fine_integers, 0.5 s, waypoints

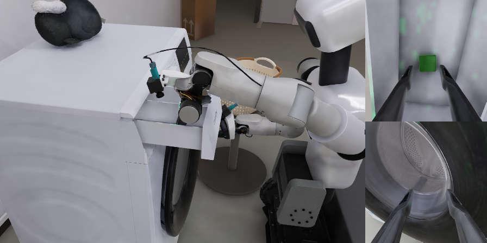R 342 -158 539, 97 22 -6, 23 -97 7, 41. L 393 193 794, 34 0 -94, 2 -100 0, 35. Camera 324 762 1190, 8 -83 -56, -100 -10 0
34177,-15834,53899,-21852,-3283,-20805,4120,39279,19306,79363,-30940,-386,-5397,3525

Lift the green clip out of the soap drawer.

34177,-15834,53899,-21852,-3283,-20805,4120,39207,19275,77995,-31055,-396,-4835,3600
